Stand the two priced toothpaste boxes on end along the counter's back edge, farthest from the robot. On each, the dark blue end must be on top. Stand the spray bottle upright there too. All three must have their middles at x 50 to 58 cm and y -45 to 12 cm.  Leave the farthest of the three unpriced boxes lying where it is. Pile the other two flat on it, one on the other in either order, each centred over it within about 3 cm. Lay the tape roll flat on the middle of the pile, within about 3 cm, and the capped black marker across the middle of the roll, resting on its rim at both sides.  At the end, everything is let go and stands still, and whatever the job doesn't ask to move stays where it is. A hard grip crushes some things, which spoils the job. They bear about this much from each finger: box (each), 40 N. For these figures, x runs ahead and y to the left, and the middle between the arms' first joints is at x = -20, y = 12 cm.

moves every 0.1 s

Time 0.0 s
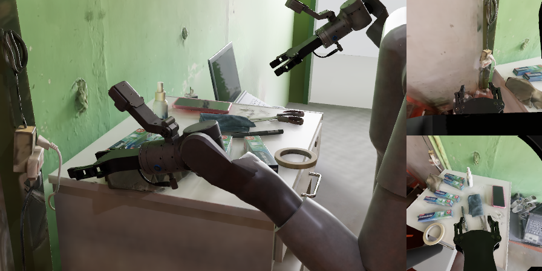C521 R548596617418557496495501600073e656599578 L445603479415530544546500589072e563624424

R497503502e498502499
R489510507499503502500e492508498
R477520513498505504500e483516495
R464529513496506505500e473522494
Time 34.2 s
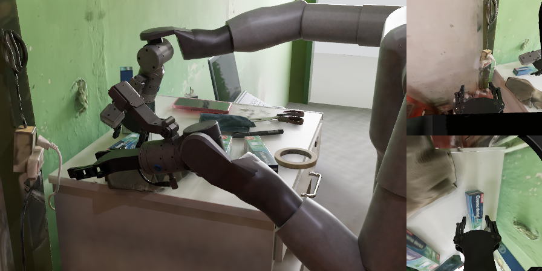C521 R452632568466592522416460537060e551554563 L445603479415530544546500589072e563624424

R498505500
R498504500
R498504500
R498505500
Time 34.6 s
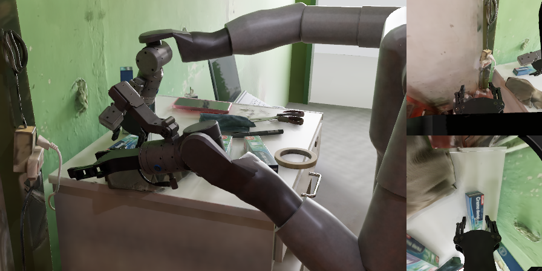C521 R451633568466592522416460537060e551556561 L445603479415530544546500589072e563624424

R498505501
R498505501501500501500
R499505501e501506501
R500505500
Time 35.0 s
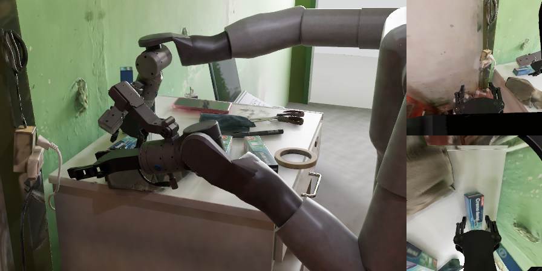C521 R450635569465591523416459536060e550557560 L445603479415530544546500589072e563624424

R500505499
R500503500
R501502499
R501502499
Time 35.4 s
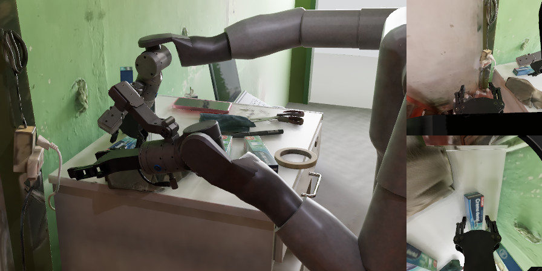C521 R450635569465591523417459537060e550558560 L445603479415530544546500589072e563624424

R501503499
R501503499
R501502499
R501502499
R501502499
R501502499
R501502499
R501502499
R501502499
R501502499
R501502499499499500490
R501502499499499500490
R501502500500500500481
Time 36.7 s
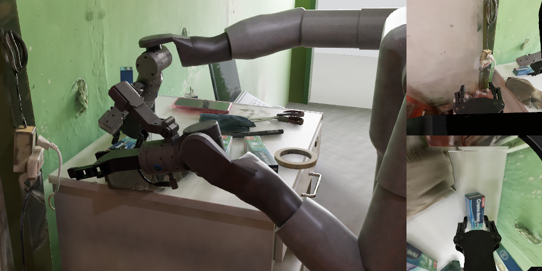C521 R450635568465591522416459537049e551558561 L445603479415530544546500589072e563624424

R500501501500500500481
R500499501500500500481
R500498501500500500481
R500499501500500500490
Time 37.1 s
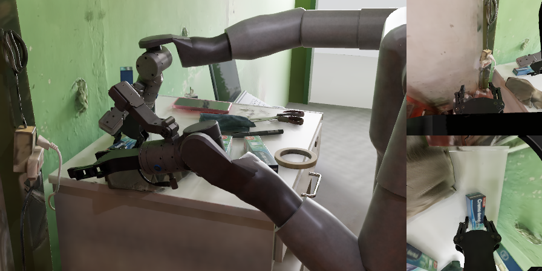C521 R450636568465591522416459537044e551558561 L445603479415530544546500589072e563624424

R500499501500500500490
R500499501500500500490
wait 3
R499493500498501502490
R499487500496502504490
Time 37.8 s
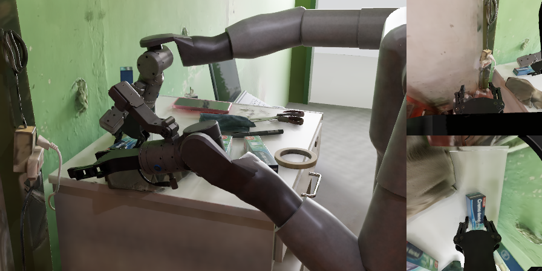C521 R451635568465591521417459538044e551557563 L445603479415530544546500589072e563624424

R498482500494502506490
R497481499494502506490
R497484500495501504490
R497485498494502506490
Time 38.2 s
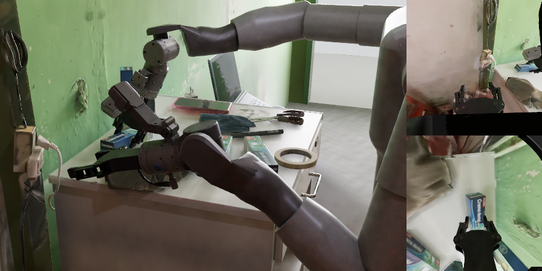C521 R450629568459590514421457544043e555555571 L445603479415530544546500589072e563624424

R498483499491503509490
R498485499491502508490
R499486500491503508490
R498484498490503509490
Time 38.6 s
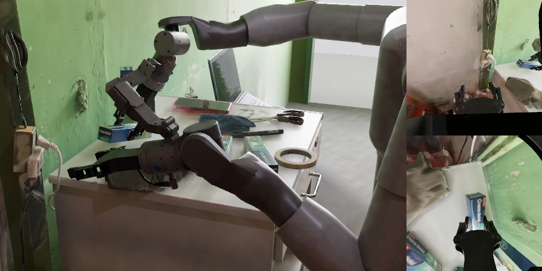C521 R450623568449586505428455553043e561556580 L445603479415530544546500589072e563624424

R499485499491503508490
R498485499490503508490
R497485499488503510490
R497488501492503508490
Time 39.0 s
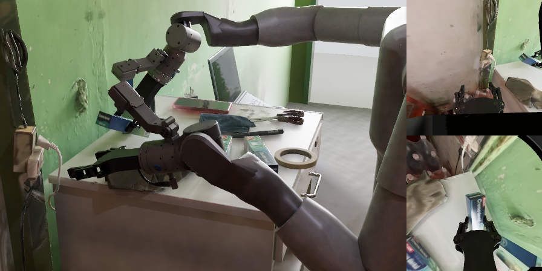C521 R449618568439579495436455562043e568560588 L445603479415530544546500589072e563624424

R497489501490503508490
R495485499487504512490
R496487505487505512490
R497490502487504510490
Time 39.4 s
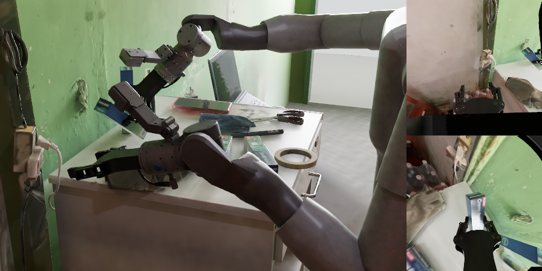C521 R448614568428568486446458573043e574566592 L445603479415530544546500589072e563624424

R495491503487504510490
R494491504488504511490
R494493505488505511490
R494495505487504511490e512523500
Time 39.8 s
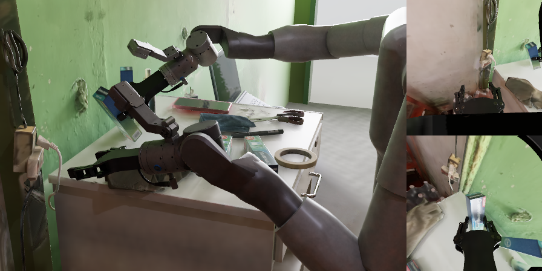C521 R445610570417553479457465583043e580573594 L445603479415530544546500589072e563624424

R493496506487504511490e510524498
R493497508487505511490
R492499508486505511490
R491500507486505511490
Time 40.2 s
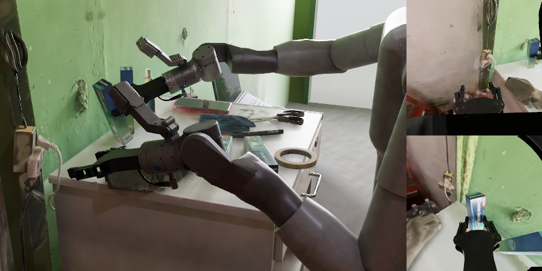C521 R442609572409534476467475591042e583581593 L445603479415530544546500589072e563624424

R495501505492503506490
R495500504493503505481
R492496505490504508481
R494500505491503507490
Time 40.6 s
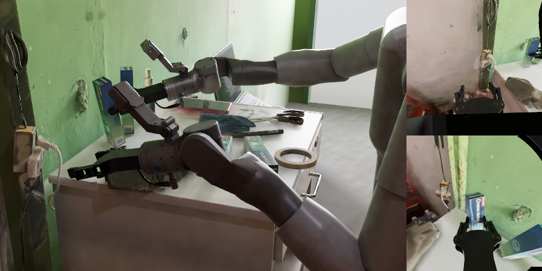C521 R440609574405522476473484595039e583586590 L445603479415530544546500589072e563624424

R495501505492503506490
R494498505492503507490
R494499504492503507490
R495499503494502505490
